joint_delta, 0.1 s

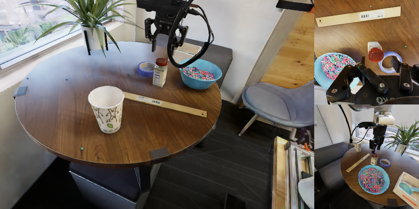R joints 5 22 -6 -81 2 104 77, 677 2 138, 0 0 -100, 98 18 0, 66. Camera 422 506 390, 33 -67 -66, -85 -52 10

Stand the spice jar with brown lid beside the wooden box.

R500505501448499558495500
